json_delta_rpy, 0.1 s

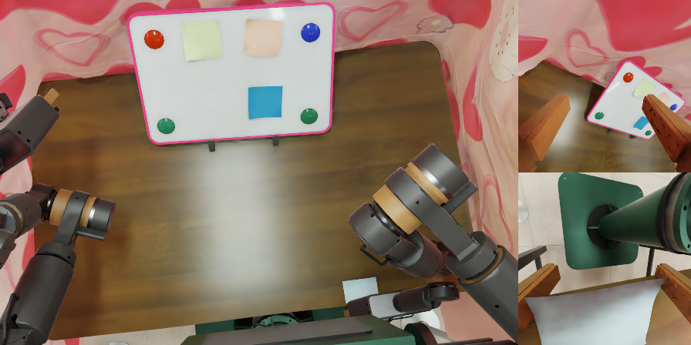R 63 -193 -2, -15 33 -93, -1 94 33, 70. L 480 346 372, 73 -19 -65, 21 -84 49, 53. Camera 199 24 1132, 17 -2 -98, -11 -99 0

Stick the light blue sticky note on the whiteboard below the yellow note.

{"right": {"position": {"x": 0.6, "y": 0.1, "z": 1.7}, "grip": 0.85}, "left": {"grip": 0.72}}
